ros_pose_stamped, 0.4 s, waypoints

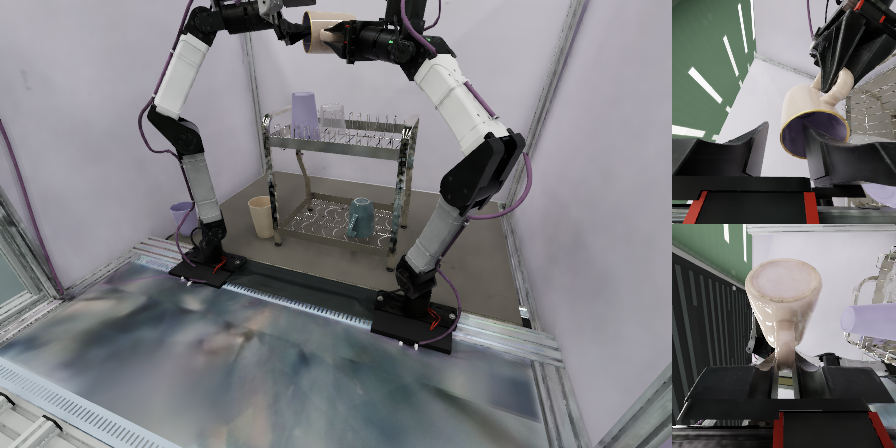R 178 -19 598, 58 81 11, 7 9 -99, 18. L 216 43 641, 37 -92 12, -24 -22 -94, 54. Camera -578 -304 584, 81 29 -51, 34 -94 0
right_pose: {position: {x: 0.1781, y: -0.0194, z: 0.5976}, orientation: {x: -0.634, y: 0.202, z: -0.228, w: 0.711}}
right_gripper: {position: 0.0177}
left_pose: {position: {x: 0.2164, y: 0.0430, z: 0.6413}, orientation: {x: -0.227, y: 0.623, z: -0.748, w: 0.027}}
left_gripper: {position: 0.0541}

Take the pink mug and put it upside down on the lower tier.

right_pose: {position: {x: 0.1903, y: -0.0437, z: 0.5980}, orientation: {x: -0.635, y: 0.198, z: -0.235, w: 0.709}}
right_gripper: {position: 0.0000}
left_pose: {position: {x: 0.1880, y: 0.0751, z: 0.6446}, orientation: {x: -0.224, y: 0.619, z: -0.752, w: 0.028}}
left_gripper: {position: 0.0551}
